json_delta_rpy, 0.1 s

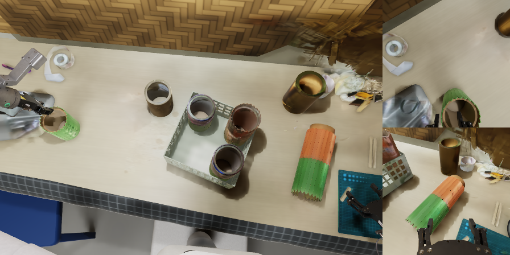R 259 -434 188, 76 29 -58, 36 -93 0, 70. L 438 572 161, 18 -11 -98, -51 -86 0, 36. Camera 173 61 1010, 27 3 -96, 10 -100 0

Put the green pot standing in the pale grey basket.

{"left": {"position": {"x": -1.9, "y": 3.2, "z": 0.1}}}
